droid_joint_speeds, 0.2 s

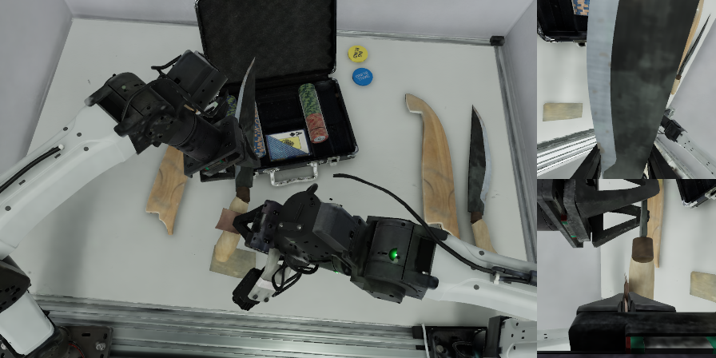R joints 71 92 78 -23 6 -98, 171 44 256, 36 73 -59, -6 -61 -79, 4. L joints -42 109 105 -63 27 -59, 278 50 222, -3 -56 -83, 19 -82 54, 42. Camera -5 7 851, 38 0 -92, 1 -100 0

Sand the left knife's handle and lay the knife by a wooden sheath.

[-0.01, 0.01, -0.01, 0.04, 0.35, -0.01, 1.00, 0.00, -0.02, -0.03, -0.01, 0.03, -0.03, 0.71]
